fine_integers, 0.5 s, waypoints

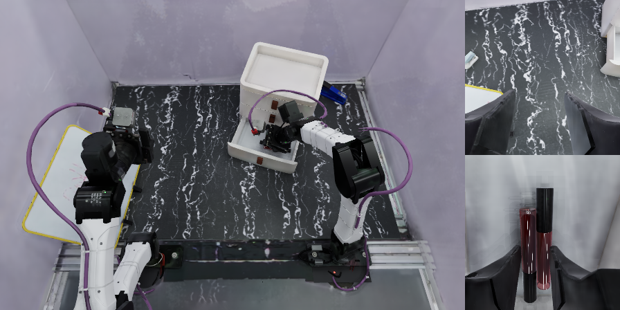R 402 -127 37, 28 45 -85, 96 -21 21, 30. L 251 286 323, 94 -14 -31, -14 -99 0, 54. Camera -178 32 975, 50 0 -87, -1 -100 -1
40171,-12678,3728,-21831,-18671,-7889,2987,25103,28552,32296,24727,-1844,17936,5421

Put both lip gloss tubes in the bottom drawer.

40249,-12478,3640,-21629,-18513,-7969,0,25105,28560,32278,24734,-1846,17933,5434
